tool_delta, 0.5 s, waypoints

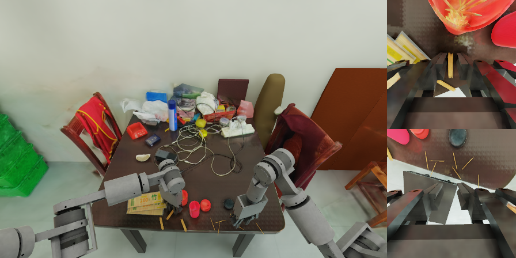R 186 768 282, -1 100 0, 96 0 29, 27. L -100 885 384, -1 100 -1, 84 0 -54, 20. Base. Camera 900, 0 68 73, 100 0 0

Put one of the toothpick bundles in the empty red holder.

R500501500500500500502 L500500500499502500486
